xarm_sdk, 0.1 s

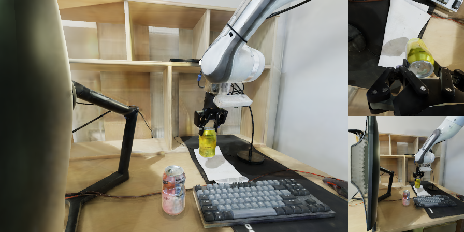R 678 145 173, 24 5 -97, -22 97 -1, 64. Camera 129 380 339, 97 -17 -16, -17 -99 0
arm.set_servo_cartesian([678.0, 145.1, 173.1, -179.6, 13.9, -167.1])
arm.set_gripper_position(611)

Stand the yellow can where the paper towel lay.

arm.set_servo_cartesian([703.3, 232.2, 159.1, -180.1, 14.9, -161.1])
arm.set_gripper_position(612)
